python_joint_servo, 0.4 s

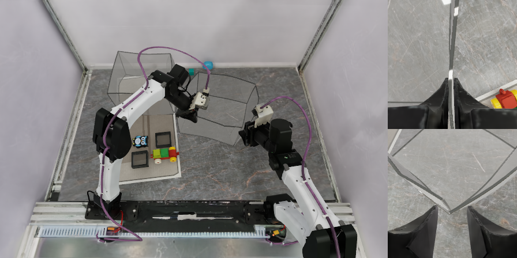R joints 11 50 31 -7 -17 -2, 284 -200 160, 79 45 -42, 45 -89 -10, 38. L joints -31 120 109 -64 44 69, 337 -8 144, -21 -70 -69, -96 27 1, 4. Camera -167 -24 966, 49 2 -87, 3 -100 -1
right.servo_j([0.184, 0.876, 0.544, -0.126, -0.293, -0.038])
right.gripper.move(0.038)
left.servo_j([-0.543, 2.094, 1.910, -1.122, 0.774, 1.200])
left.gripper.move(0.004)

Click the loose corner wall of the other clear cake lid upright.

right.servo_j([0.236, 0.886, 0.546, -0.106, -0.234, -0.005])
left.servo_j([-0.554, 2.097, 1.907, -1.117, 0.789, 1.199])
left.gripper.move(0.000)
